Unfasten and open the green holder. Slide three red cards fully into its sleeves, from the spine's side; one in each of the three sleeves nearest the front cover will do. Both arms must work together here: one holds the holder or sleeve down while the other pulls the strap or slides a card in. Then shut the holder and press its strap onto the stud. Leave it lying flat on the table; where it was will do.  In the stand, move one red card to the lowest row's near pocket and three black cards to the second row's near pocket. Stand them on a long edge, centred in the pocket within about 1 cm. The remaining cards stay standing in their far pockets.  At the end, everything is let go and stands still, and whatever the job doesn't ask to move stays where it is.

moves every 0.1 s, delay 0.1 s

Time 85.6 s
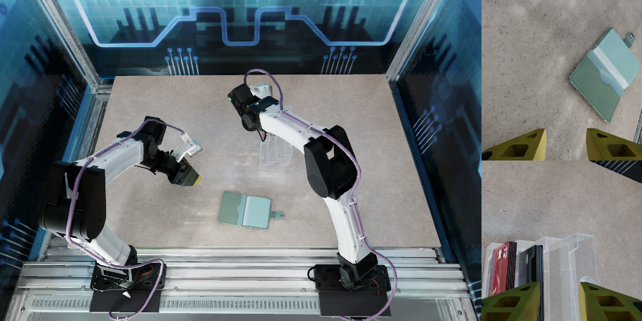C559 R527703421544564564586450490026 L465710365569573499548454425029

R500530498494499495500
R500530498494499495500
R499529498494499495500
R499526498495499495500
R499516498497499497500
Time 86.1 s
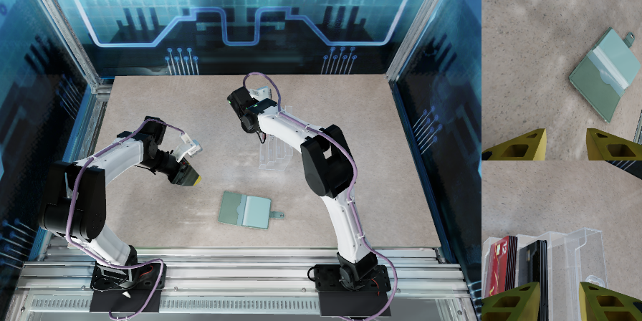C559 R527708421546564561585447492026 L465710365569573499548454425029

R499504499
R499498499
R499499499
R499499500
R499498500
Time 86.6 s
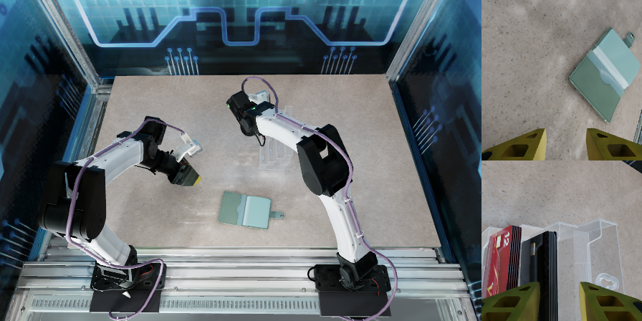C559 R527711420547565560583445494026 L465710365569573499548454425029

R499497501
R499497501
R499497501
R499497501
R500497501
R500497501
R500498500
R500498500
R500498500
R500498500
R500498500
R500498500
R500498500500500500489
R500498500500500500489
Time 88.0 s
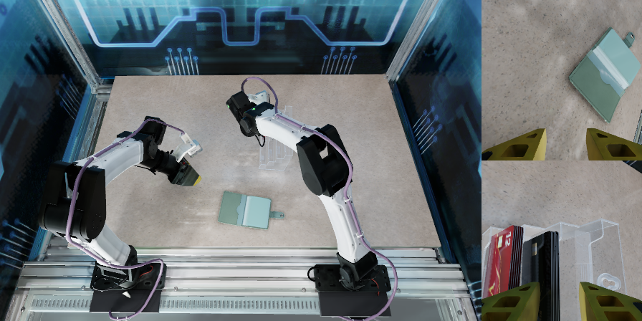C559 R527711420547565560584445494023 L465710365569573499548454425029

R500498500500500500494
R500498500
R500498500
hold
R500498500500500500492
R500498500500500500492
hold
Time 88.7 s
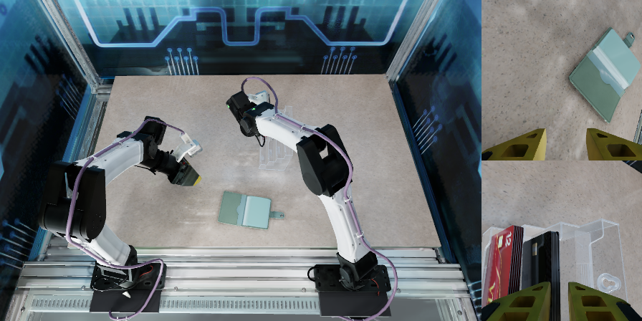C559 R527711420546565560584445494008 L465710365569573499548454425029

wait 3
R500500500
R500501500
R500503500
R500505500
R500505500
R500505500
R500505500
R501505500
R500505500
R501505500
R501504500
R500504500
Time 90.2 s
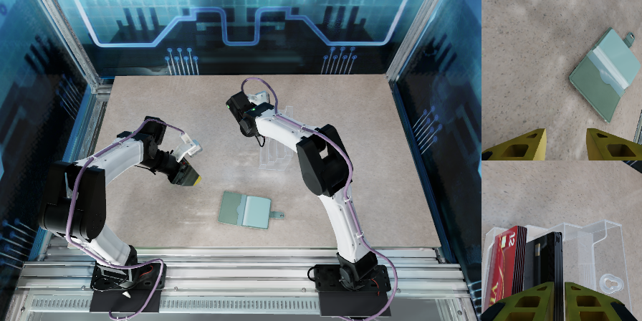C559 R527711420546564561584445494006 L465710365569573499548454425029

R500503500
R500503500
R500503499
R500503499
R500503500
R500503500
R500503500
R500503499
R500503499
R500503499
R500503500
R500503500
R500503500
R500503499
R500503499
R500503500
R500503500
R500503500
R500503499
R500502499
R501502500
R501502500500500500494
R501501499500499500494
R500502499
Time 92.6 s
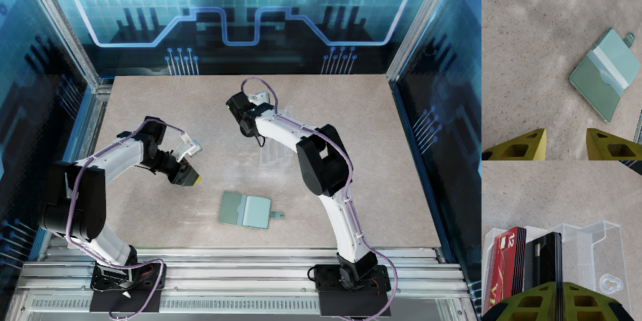C559 R527711421547564561583445493003 L465710365569573499548454425029

R500502498
R500502497
R500502497
R500502497
R500502497
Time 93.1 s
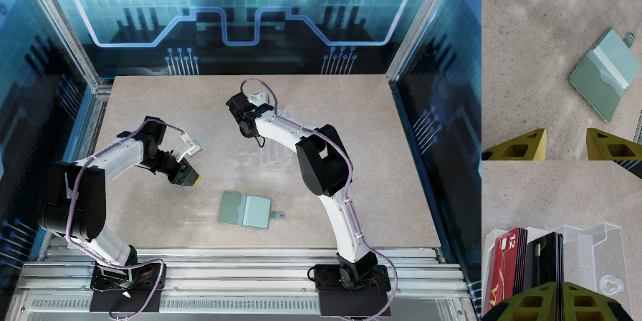C559 R527711421547563562583444494003 L465710365569573499548454425029

R500502497
R500501497
R500502497
R500502497
R500497498
R501493499
R501487498
R502482498
R501475499
R500468498
R500462498
R499457500
R500459501503501502498
R500464501503501502498
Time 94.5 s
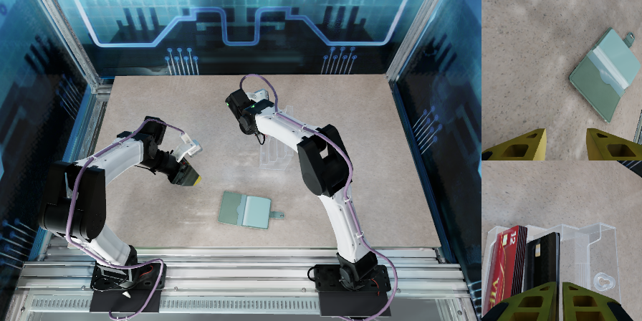C559 R526708420546565560583444497003 L465710365569573499548454425029

R502470500503501502498
R501471501504501502498
R501472501504502502498
R501472501504501502498
R501474502505502502498
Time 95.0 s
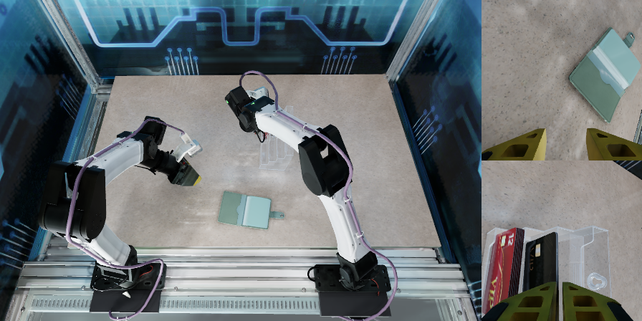C559 R526706420546566559583444498003 L465710365569573499548454425029

R501479501504501502498
R501482501504501502498
R501487502503501501498
R500493502
hold
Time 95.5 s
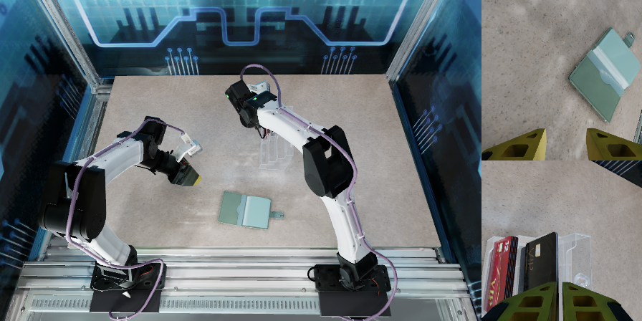C559 R526700420545565561584446495003 L465710365569573499548454425029

R501503500
R501503500
R501503500
R501503500
R501503500
R501504500
R501504500
